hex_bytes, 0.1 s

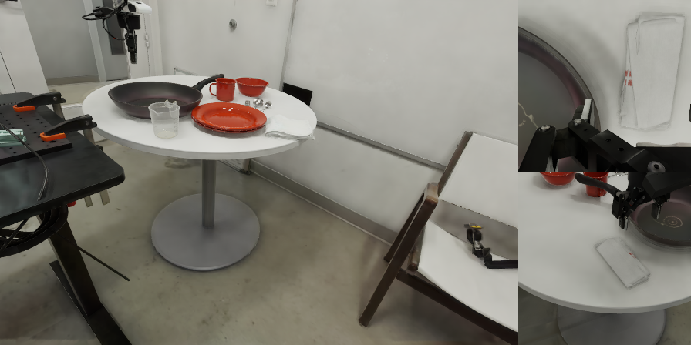R -468 218 1077, 0 100 0, -35 0 94, 88. Camera 341, 6 53 85, 99 -12 0

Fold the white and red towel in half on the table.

800800800800800800000
